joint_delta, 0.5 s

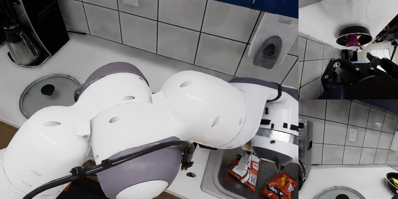R joints -52 36 -2 -96 43 84 -148, 446 -293 169, 19 85 -49, -97 22 0, 87. Camera -6 -304 873, 56 23 -80, 38 -93 0

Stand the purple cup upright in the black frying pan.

R506497495500499499502501
